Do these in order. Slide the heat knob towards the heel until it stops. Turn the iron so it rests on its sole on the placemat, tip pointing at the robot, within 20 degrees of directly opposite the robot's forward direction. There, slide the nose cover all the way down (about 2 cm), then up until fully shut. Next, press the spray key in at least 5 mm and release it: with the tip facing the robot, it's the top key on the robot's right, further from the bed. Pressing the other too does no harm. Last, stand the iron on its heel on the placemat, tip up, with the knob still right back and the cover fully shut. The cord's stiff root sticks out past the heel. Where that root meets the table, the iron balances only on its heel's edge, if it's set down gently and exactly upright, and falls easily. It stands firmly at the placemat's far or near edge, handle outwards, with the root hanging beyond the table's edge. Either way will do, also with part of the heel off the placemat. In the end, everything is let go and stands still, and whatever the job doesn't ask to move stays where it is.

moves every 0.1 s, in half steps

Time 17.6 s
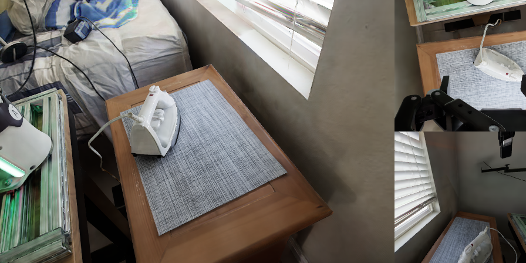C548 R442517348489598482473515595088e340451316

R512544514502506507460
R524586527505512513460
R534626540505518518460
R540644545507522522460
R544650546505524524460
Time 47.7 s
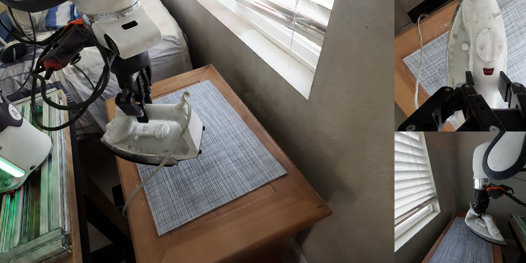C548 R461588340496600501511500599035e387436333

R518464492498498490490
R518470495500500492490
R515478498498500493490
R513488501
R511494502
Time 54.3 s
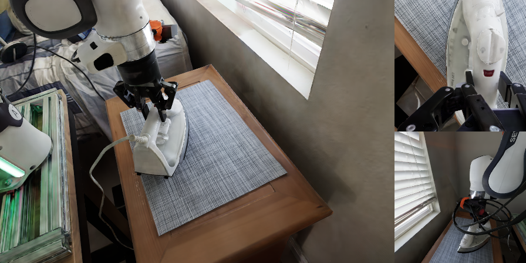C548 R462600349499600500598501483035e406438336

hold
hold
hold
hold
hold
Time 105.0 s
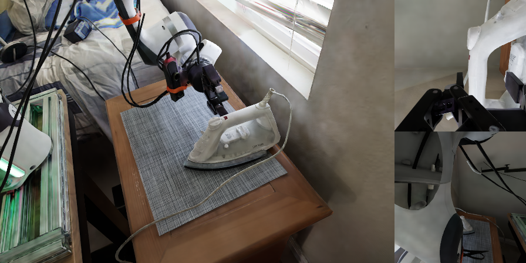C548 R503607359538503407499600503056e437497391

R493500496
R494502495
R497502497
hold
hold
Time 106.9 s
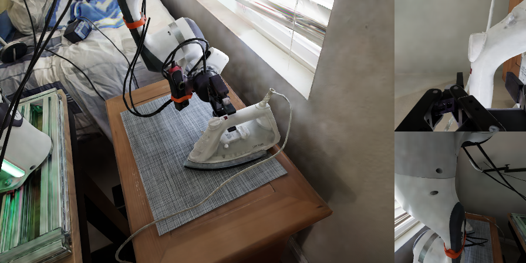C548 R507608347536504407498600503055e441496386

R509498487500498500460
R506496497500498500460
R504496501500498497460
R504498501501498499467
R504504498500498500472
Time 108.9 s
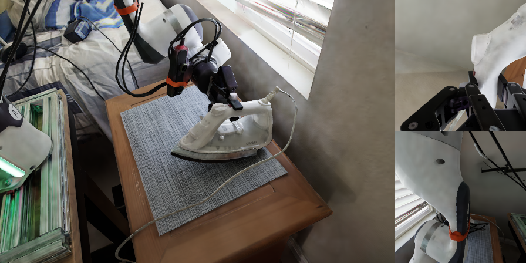C548 R509599346541506409466594492028e439486384

R517404513459492544490
R522410518459492544490
R525414520458492543490
R526420522458492543490
R529424524458492543490
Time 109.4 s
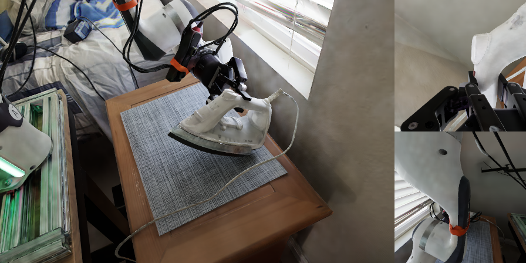C548 R513595349546504411441577474028e438484384

R534430528459492544490
R537436531461494543490
R542444534461494543490
R545452534461494543490
R548462534461494543490
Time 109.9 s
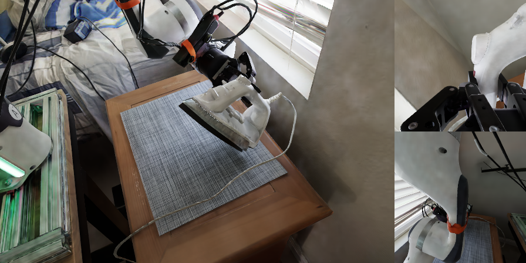C548 R519593353551503414425551457028e438484384

R551474533459496544490
R552488532459496544490
R554496533459496544490
R554502533461496543490
R554506533461496543490
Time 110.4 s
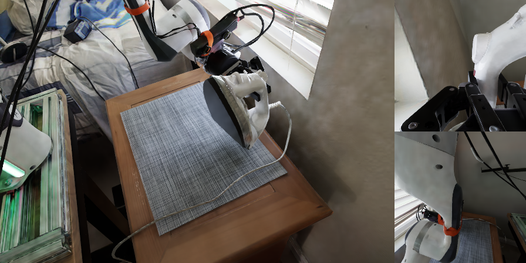C548 R526598358555504417418518446028e440490384

R552510535462496544490
R552514535462496544490
R552518535462496544490
R549518532462496541490
R541506524467498530490
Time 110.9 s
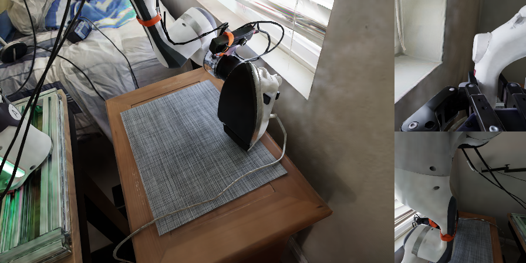C548 R533607364559507419421485441028e443498385

R526502516477500516490
R515500511483502506490
R507498510486504501490
R506494508487504499490
R503496506489504498490
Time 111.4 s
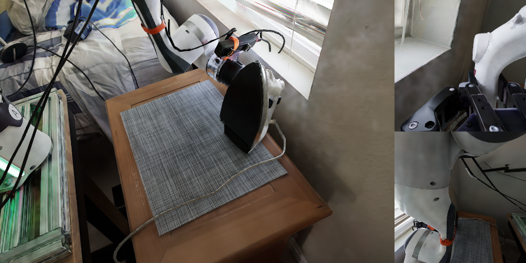C548 R534612365559507420423477441028e444503386

R502494504490504496490
R500498506491504497490
R499502504491504497490
R496508504493504496490
R494510503493504496490
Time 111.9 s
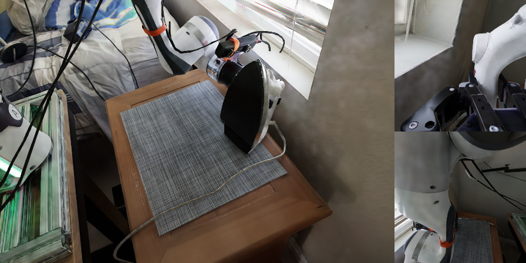C548 R534613365560506420423476441028e444504386

R493508502493504496490
R494504500493504496490
R494500497493506496490
R496498496493506496490
R496496496496506496490
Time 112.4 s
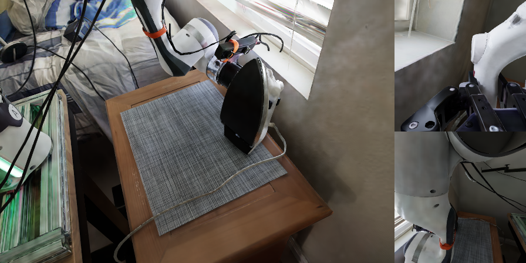C548 R534614366560506420423476441027e444506386

R496496496496506496490
R496496496496506496490
R496498496497506497490
R497498494
R497498494
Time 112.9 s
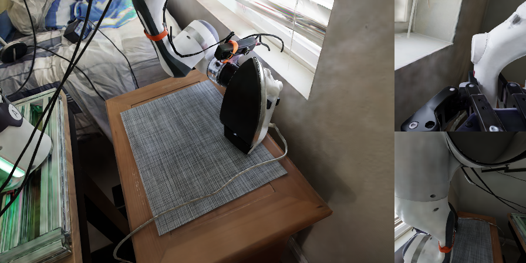C548 R534614366558503419421476443027e445508386

R498498496
hold
hold
hold
hold
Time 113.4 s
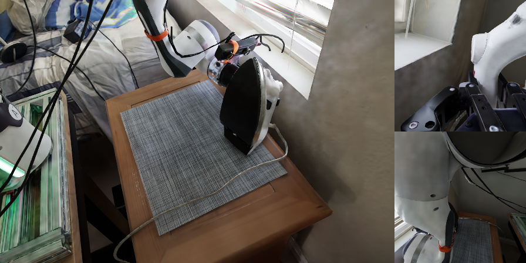C548 R534614365558503418421477443027e445508386

hold
hold
hold
R497498500499500501525
R497498500499500501525
R497498500499500501525
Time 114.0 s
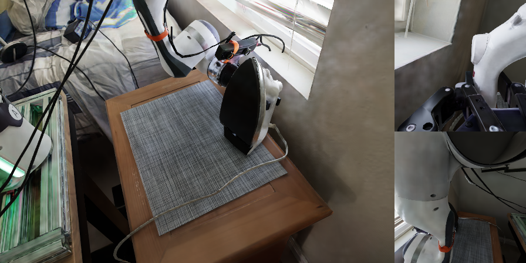C548 R534614365558502418421475444040e445508386

R499498501500498500517
R499498501501498499508
hold
hold
hold
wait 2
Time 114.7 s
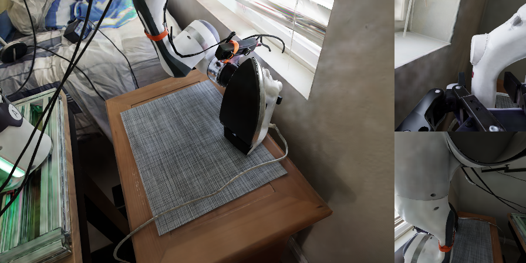C548 R534613365557502418421475444053e445508386

hold
R502502504
R485500527
R469498548
R456494565
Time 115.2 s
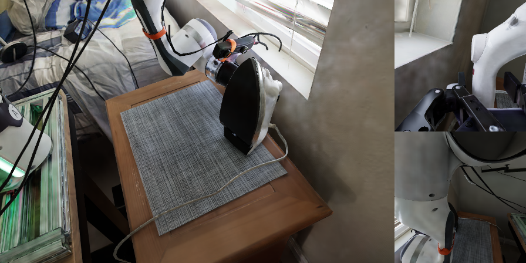C548 R532613369559503419422476442053e444507387

R443488573
R432470568
R423454560
R416436550
R413424544
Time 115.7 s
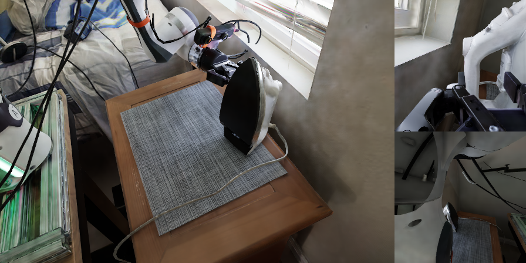C548 R519608382559503420422476442053e437503392

R437440524
R462460509
R483480492
R492494485
R497500486
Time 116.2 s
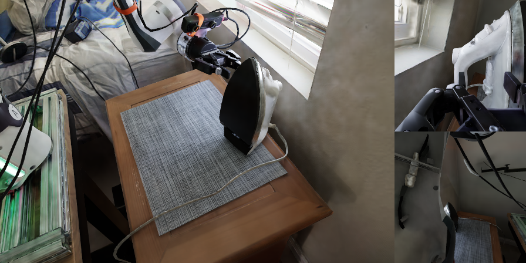C548 R513601386560503420423476441053e434496393

R498500487
R500500492
R501500496
hold
hold
